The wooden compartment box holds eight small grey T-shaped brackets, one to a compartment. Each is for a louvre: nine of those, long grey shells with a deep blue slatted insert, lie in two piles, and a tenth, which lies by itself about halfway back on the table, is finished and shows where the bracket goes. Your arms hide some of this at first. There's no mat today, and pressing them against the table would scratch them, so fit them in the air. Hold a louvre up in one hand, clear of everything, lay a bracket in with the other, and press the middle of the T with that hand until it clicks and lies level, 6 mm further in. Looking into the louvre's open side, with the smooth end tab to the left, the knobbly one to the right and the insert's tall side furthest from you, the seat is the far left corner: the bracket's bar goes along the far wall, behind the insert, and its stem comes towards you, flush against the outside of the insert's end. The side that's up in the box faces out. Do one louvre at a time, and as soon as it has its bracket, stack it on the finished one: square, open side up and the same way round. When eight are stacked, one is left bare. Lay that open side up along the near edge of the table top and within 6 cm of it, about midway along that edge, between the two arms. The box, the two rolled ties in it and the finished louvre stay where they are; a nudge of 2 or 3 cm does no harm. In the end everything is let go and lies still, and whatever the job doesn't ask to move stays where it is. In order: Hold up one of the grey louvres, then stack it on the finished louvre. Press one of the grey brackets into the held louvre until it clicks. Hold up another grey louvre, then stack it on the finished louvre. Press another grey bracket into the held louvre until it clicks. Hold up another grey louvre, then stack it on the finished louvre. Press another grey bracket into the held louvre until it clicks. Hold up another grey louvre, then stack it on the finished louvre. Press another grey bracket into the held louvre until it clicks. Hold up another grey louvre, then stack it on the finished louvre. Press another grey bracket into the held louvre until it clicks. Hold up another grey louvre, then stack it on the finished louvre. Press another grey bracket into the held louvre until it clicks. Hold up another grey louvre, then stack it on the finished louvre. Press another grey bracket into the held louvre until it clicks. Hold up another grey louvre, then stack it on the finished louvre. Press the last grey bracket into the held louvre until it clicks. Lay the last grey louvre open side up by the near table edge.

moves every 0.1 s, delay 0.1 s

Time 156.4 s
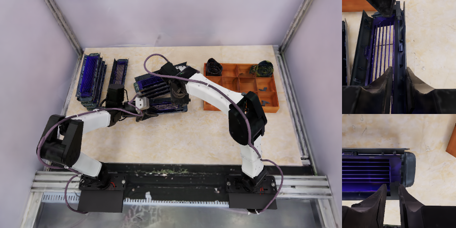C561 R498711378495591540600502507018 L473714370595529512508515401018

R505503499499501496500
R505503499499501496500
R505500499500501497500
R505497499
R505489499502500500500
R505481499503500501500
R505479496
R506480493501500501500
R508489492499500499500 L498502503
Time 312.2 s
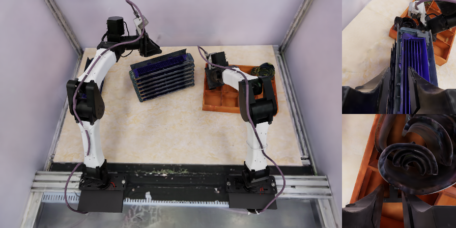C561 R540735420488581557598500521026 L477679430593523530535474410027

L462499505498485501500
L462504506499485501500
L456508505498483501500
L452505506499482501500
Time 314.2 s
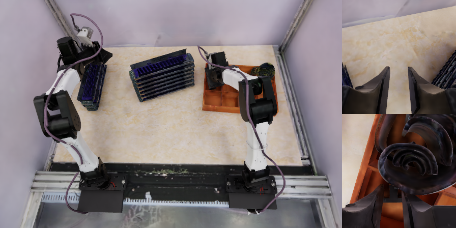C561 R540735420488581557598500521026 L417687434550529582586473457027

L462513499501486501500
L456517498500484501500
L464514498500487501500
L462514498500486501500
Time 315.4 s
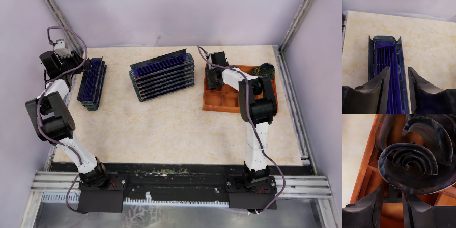C561 R540735420488581557598500521026 L385696432516529594596475491027

L477527498498491499500
L482530498497492499500
L485532498496494499500
L486531498496494499500
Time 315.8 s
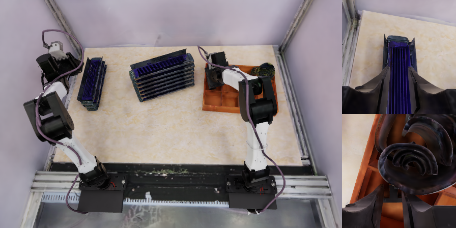C561 R540735420488581557598500521026 L380697431509528596597475498027

L488529498496495499500
L490530498497496499500
L493531497497497499500
L494533497496497499500
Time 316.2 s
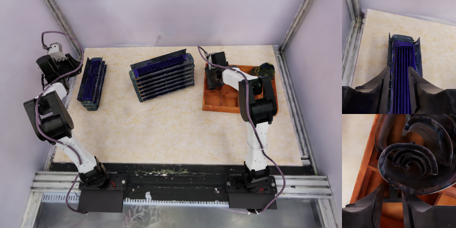C561 R540735420488581557598500521026 L378699431507528596597475500027

L495531497496497499500
L495526498497497499500
L495524498497498499500
L495523498497498499500
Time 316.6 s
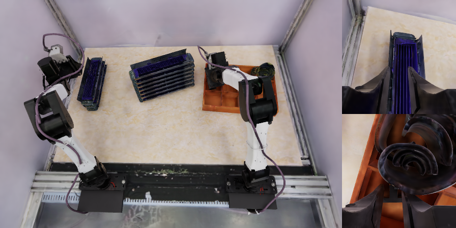C561 R540735420488581557598500521026 L378701431507528596597475501027

L495524498496498499500
L495524498496497499500
L496522497496498499500
L497514497497498499500
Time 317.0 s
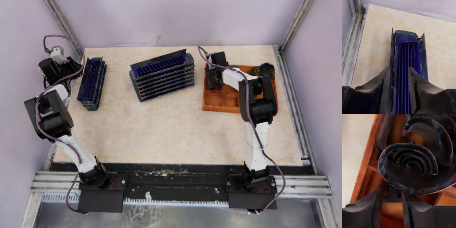C561 R540735420488581557598500521026 L377704431506530595597475502027

L498504499
L499497501
L500497501
L501497501
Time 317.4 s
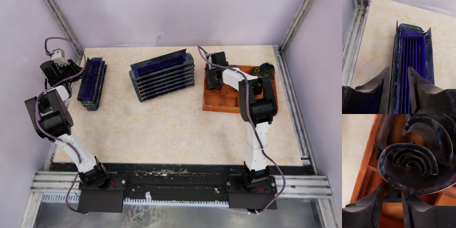C561 R540735420488581557598500521026 L376707430504532595597474505027

L501497501
L501497501
L501497501
L501497501
L501498500
L501497501
L501498501
L500500501501501500509
L500502501501501500509
L499509502501502500507
L499516502500504500500
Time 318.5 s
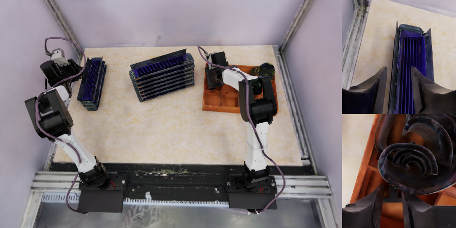C561 R540735420488581557598500521026 L376707431504531595597474504035

L499525502500504500500
L499528500499505500500
L500524500500505500500
L502517498500505500500
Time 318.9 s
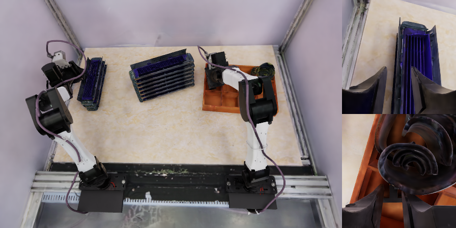C561 R540735420488581557598500521026 L375712432505531595596474504035

L503515498500504501500
L504516497500504501500
L504518496500503501500
L504521496499503501500
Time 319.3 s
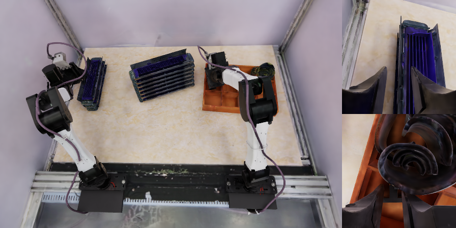C561 R540735420488581557598500521026 L375714432506530595596474502035

L504518496499503501500
L503516497499503501500
L503515497499503501500
L503514497499503501500
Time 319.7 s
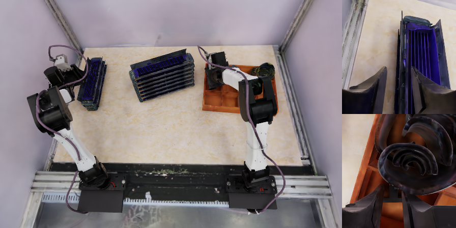C561 R540735420488581557598500521026 L375717432506530595596474502035

L504514496499503500500
L504513496499503500500
L504512496499503500500
L504511496498503500500
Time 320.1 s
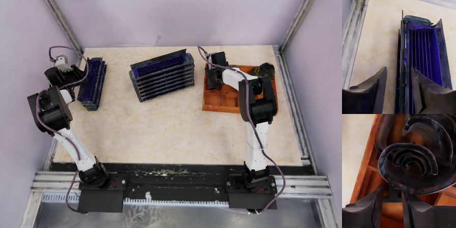C561 R540735420488581557598500521026 L375717432506529595596474502035

L504511496498503500500
L503510496498503500500
L502508497
L500504498
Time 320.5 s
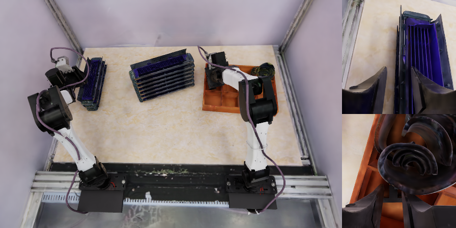C561 R540735420488581557598500521026 L376720431508531595596473500035

hold
hold
hold
hold
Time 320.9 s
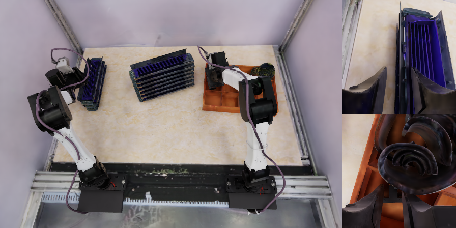C561 R540735420488581557598500521026 L376720431509531595596474499035

R500500500500500500482 L500499500500499500465
R500500500500500500482 L500499500500499500465
R498500499500499501487 L500499500500499500478
R496501499
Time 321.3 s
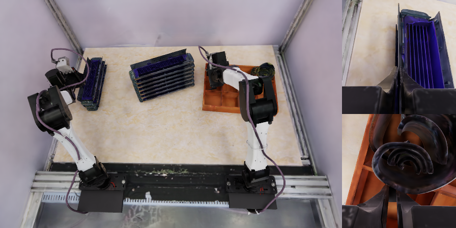C561 R541735420489582557598499520011 L376720431510530595597474498003

R496501499
R496501499 L499502499
R496501499 L499498499
R496501499 L500495499
R496501499 L500486499
R496501499 L500477499
R496501499 L504467495499500500498
R497501499 L508457492500502500498
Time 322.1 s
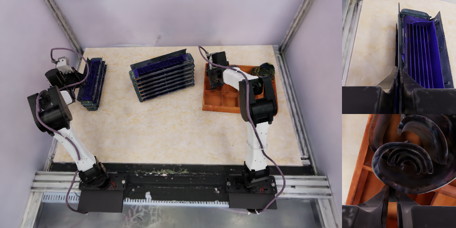C561 R541735420489582557598499520011 L376719430509532594596473500003

R497500499 L513448487502504501497
R497501499 L518440484505505502498
R498501499 L518444486506505502497
R498501499 L522447483506507502498
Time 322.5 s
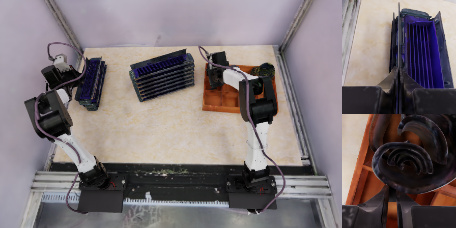C561 R541735420489582557598499520011 L378711426509535593596473501003

R498501499 L524451481505508501498
R497501499 L529453476504510500498
R497501499 L532450475505511500498
R498501499 L534447475506511500498
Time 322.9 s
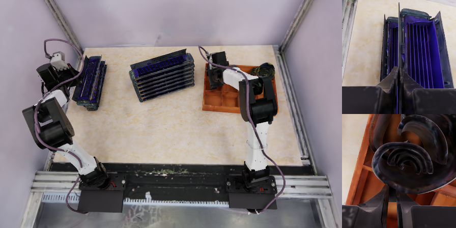C561 R541735420489582557598499520011 L382702419511535593596473498003

R498501499 L536449474506512500498
R497501499 L530460481505510500498
R498501499 L530463480505511500498
R498500499 L531465478504511500498
